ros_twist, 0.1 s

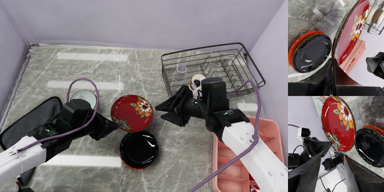R 308 -102 198, 43 71 -56, -28 -48 -83, 44. L 271 63 144, 55 -49 -68, 50 -46 74, 5. Camera 4 -38 827, 49 0 -87, 3 -100 2

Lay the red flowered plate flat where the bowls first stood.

right_twist: {linear: {x: 0.000, y: 0.004, z: 0.000}, angular: {x: -0.04, y: -0.01, z: 0.02}}
right_gripper: {position: 0.044}
left_twist: {linear: {x: 0.000, y: 0.000, z: 0.000}, angular: {x: 0.00, y: 0.00, z: 0.00}}
left_gripper: {position: 0.000}
